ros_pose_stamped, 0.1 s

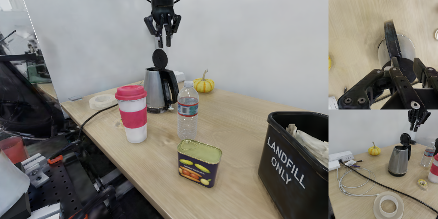R 556 59 286, 4 1 -100, -98 20 -4, 30. Camera 133 -412 336, 59 68 -45, 74 -67 -3
pose: {position: {x: 0.5562, y: 0.0589, z: 0.2861}, orientation: {x: -0.631, y: 0.776, z: -0.009, w: 0.022}}
gripper: {position: 0.0299}

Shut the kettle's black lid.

pose: {position: {x: 0.5629, y: 0.0529, z: 0.2867}, orientation: {x: -0.676, y: 0.737, z: 0.000, w: 0.011}}
gripper: {position: 0.0297}
